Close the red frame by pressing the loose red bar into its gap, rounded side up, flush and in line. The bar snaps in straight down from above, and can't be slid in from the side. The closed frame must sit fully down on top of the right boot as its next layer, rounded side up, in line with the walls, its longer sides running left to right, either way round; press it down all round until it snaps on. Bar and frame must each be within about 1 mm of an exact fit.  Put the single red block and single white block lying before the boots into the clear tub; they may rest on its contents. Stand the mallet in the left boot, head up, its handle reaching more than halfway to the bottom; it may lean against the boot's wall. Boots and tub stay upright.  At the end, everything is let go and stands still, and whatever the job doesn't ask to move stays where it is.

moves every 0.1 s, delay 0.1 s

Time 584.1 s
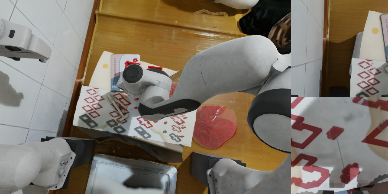C575 R488699302504600501409503541016e561567266 L399627316501600502600499491078e386544199

R490511506498499504500
R490509506499499504500
R491508506499499504500
R491508506499499504500
R491508506499499504500
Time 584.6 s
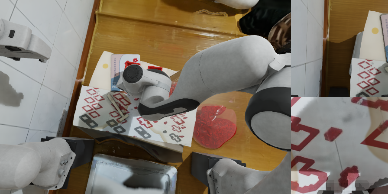C575 R487700302503600501409502541016e561568267 L399627316501600502600499491078e386544199

R493508505499499503500
R495507504
R497504502
R498501501
hold
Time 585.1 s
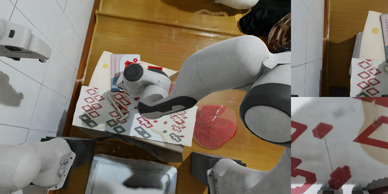C575 R485702304500600500409500541016e561570269 L399627316501600502600499491078e386544199

hold
hold
hold
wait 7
R500499499500500500491
R500499499500500500491
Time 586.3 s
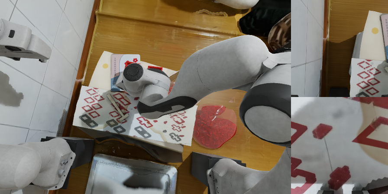C575 R485702304500600500409500541010e561570269 L399627316501600502600499491078e386544199

hold
hold
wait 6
R501499500500500500493
R501499500500500500493
R501499500500500500493
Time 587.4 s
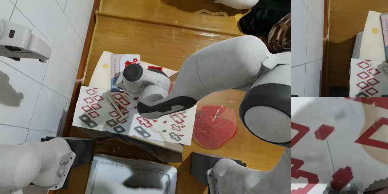C575 R485702304500600500409500541006e561570268 L399627316501600502600499491078e386544199

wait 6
R502485500
R503470500
R513449500
R524434500500498498493
R544434500500497497493
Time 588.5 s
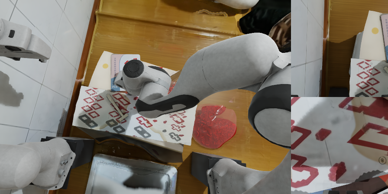C575 R485692305497600499409498541006e565565265 L399627316501600502600499491078e386544199

R560439500501496497493
R575460499501496496493
R584478497501495496493
R587491496501495496493
R585497496501495498493
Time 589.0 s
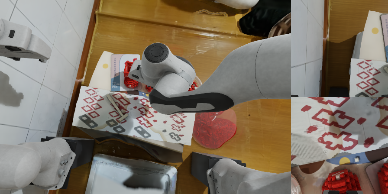C575 R508677308499600499407500536006e578551253 L399627316501600502600499491078e386544199

R583498497501495499493
R581497498501495499493
R579498498502494499493
R578500499502494499493
R563513498502495499493
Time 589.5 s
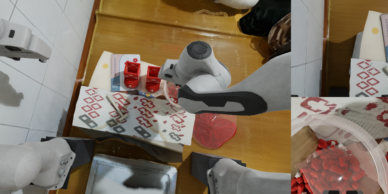C575 R539678309499600498405500530006e586545245 L399627316501600502600499491078e386544199

R549525497502496499493
R527531496501497499493
R511534497
R499526498
R493518500
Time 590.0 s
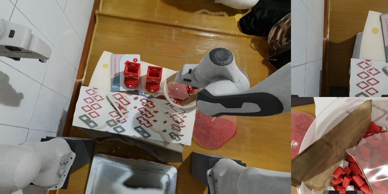C575 R553685308501600499404501526006e590545246 L399627316501600502600499491078e386544199

R493510502
R494505505
R495503506
R496503506
R497503505
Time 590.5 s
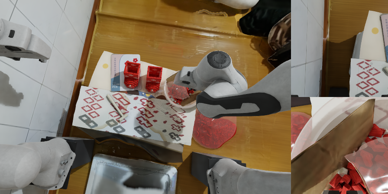C575 R552688308501600499403501526006e591547249 L399627316501600502600499491078e386544199

R498504503
R499503502
R499502501
hold
hold
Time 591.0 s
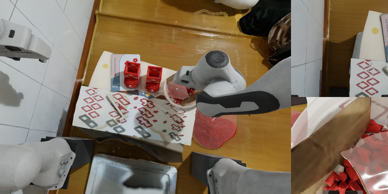C575 R552689308500600499404500527006e591548250 L399627316501600502600499491078e386544199

hold
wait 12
R501499499501500500514
R501499499501500500510
R501499499500500500510
R501499498
